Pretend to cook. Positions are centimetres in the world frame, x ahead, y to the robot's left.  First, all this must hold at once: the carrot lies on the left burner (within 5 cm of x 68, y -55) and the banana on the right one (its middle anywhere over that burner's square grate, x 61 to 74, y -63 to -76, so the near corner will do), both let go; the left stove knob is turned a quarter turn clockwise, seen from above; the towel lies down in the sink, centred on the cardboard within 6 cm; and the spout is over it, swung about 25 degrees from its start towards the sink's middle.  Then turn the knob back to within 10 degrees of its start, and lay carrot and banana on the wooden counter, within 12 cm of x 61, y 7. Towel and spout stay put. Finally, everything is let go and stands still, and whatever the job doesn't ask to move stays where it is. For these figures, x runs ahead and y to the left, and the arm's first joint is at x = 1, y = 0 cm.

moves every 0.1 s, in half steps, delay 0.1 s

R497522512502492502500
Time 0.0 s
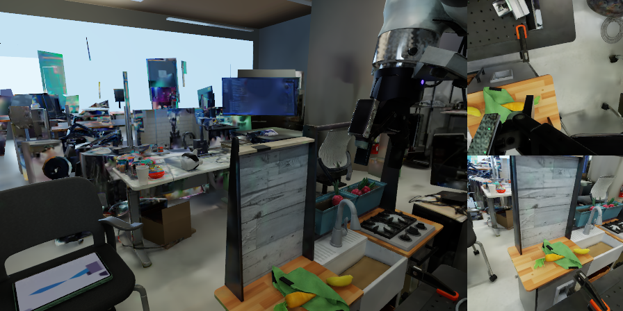C516 R561542357483598487412479457085e657453284

R496546526504484502500
R492568539508476505500
R492582547508472505500
R491588551508470505500
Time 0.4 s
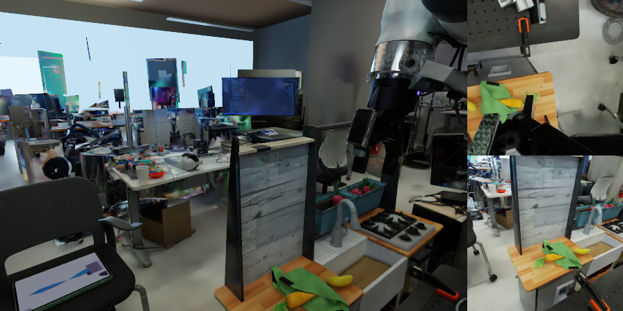C516 R561546359483598488415479452085e656453285

R489590551506468505500
R487588551508468505500
R487588551507466507500
R485586551507466507500
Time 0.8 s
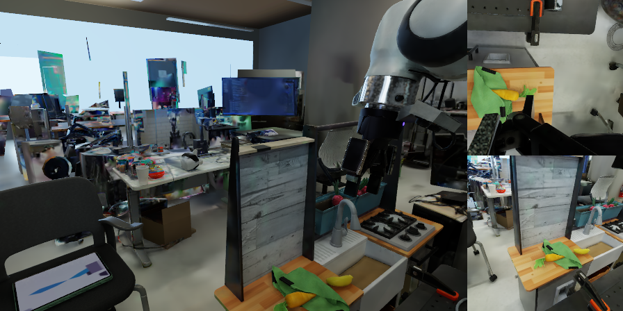C516 R560559366482598489423479439085e650450293

R485586551507468507500
R483586551507468507500
R482588549507468507500
R480588548505468508500
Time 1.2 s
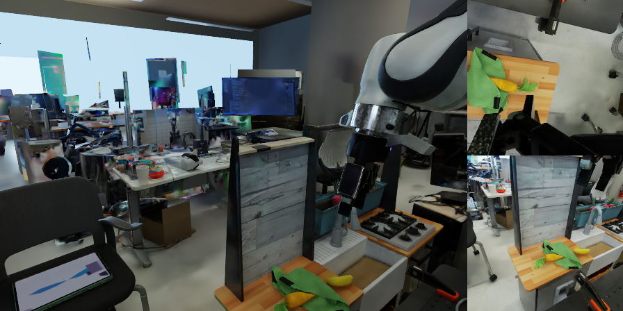C516 R560573374481598491437481425085e641449305

R479586550505470508500
R477586554505470508500
R475584558507470509500
R475586560507470509500
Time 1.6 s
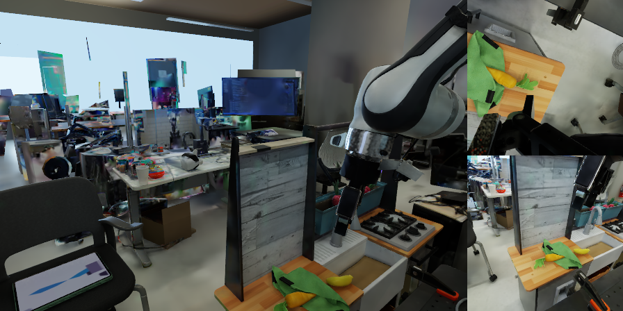C516 R559586379479598492450482415085e633450315

R474588562507470507500
R474588562509468507500
R474590564509468507500
R476590566509470507500
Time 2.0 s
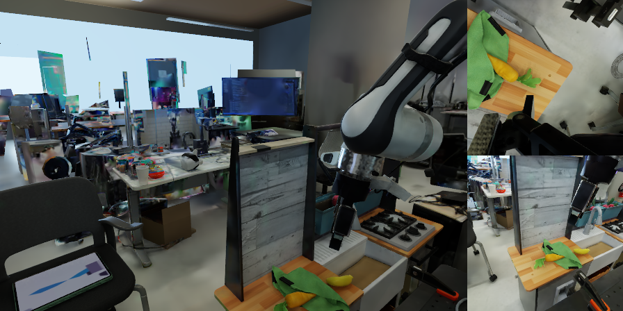C516 R558598385478597492464484408085e623453325

R478590566509470507500
R478590566509470509500
R476590566509470509500
R474592564509470509500
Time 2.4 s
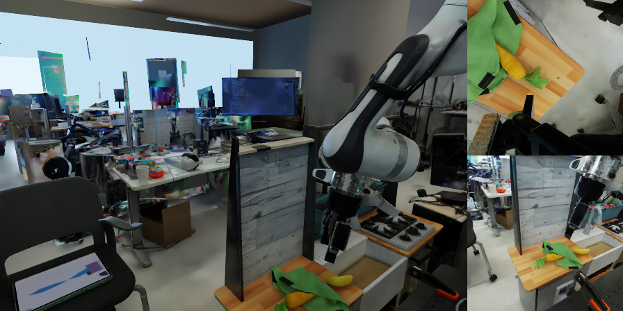C516 R557610392477597492480487403085e614460336

R474592564509470509500
R474592564509470509500
R474592566509470511500
R474592566509472511500
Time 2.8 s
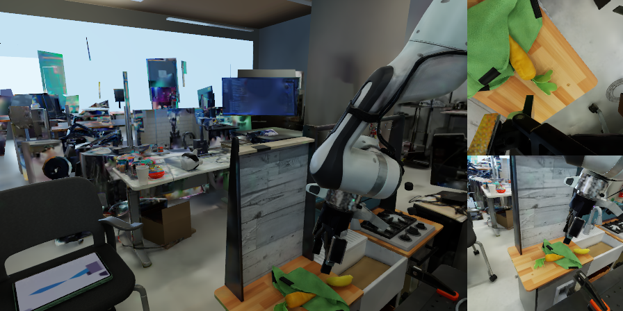C516 R555622399475597492496491400085e609469348

R474590564509472511500
R477568552507480509500
R476560548507482509500
R476552544507484507500
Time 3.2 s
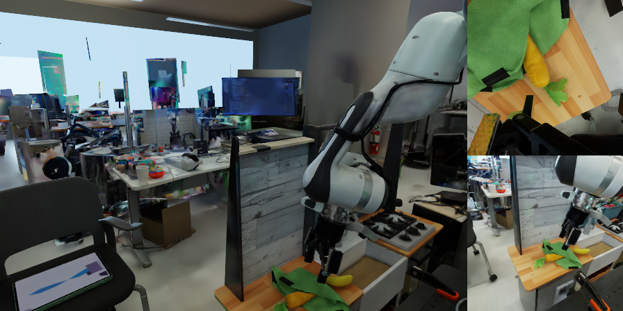C516 R555633405474596491509493401085e607477358

R478546542507484507500
R481540538507486507500
R485536535505488507500
R487532531506490505500
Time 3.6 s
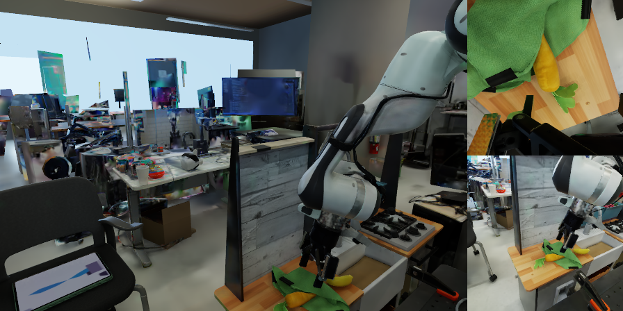C516 R553640409472596491517496402085e606484363

R489526529506490505500
R489524529506490503500
R488522527506492503500
R490522527506492503500
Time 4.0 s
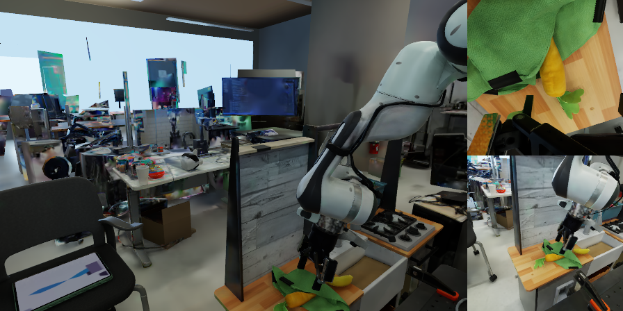C516 R552643411471595491520497402085e606487366

R490520525506492505500
R492516521504494504500
R492510519504496502500
R494506518
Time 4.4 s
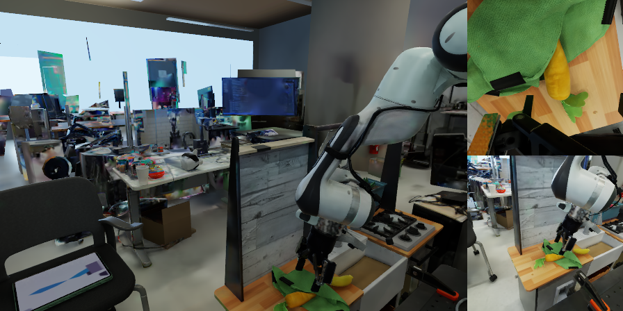C516 R552646412471595491523498403085e606490367

R493504515
R493502515
R493504513
R497504510
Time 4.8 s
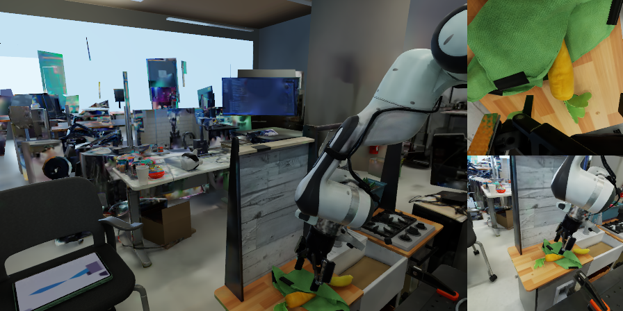C516 R551646414471595492524499403085e606490368

R500504504
hold
hold
hold
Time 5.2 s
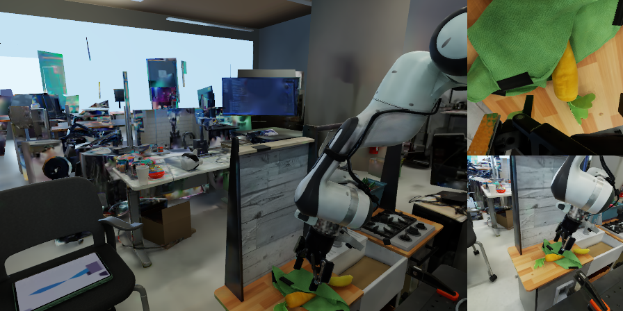C516 R551647414470595492524500403085e607491369

hold
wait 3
R488518497500492500485
R478538496500486500485
R468556493500482500473
